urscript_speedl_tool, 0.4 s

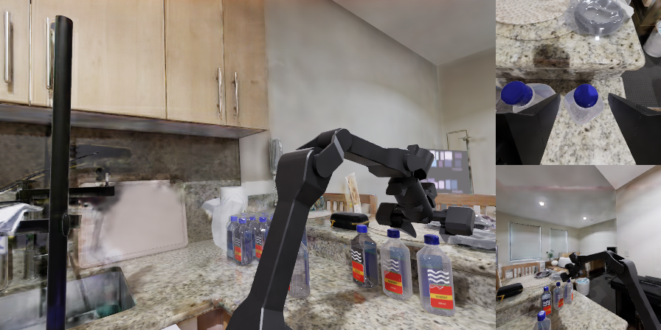R 440 164 597, 54 74 39, 59 0 -81, 61. Camera 344, 0 -5 100, 100 4 0

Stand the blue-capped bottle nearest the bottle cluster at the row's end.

speedl(in_tool([-0.034, -0.094, -0.164, 0.09, -0.01, -0.09]), a=5)
rq_move(77)
